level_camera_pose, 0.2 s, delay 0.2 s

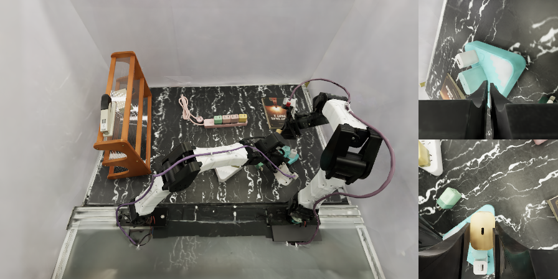R 293 709 443, -75 64 17, 39 22 89, 27. L 285 747 334, 76 65 -1, -57 65 -50, 0. Camera 845, -2 86 51, 100 3 0
R573677361425564517539522589027 L571687333576565499443565450000

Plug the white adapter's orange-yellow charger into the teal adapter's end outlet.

R573680359425564518540522589000 L573691333576565498442565451001
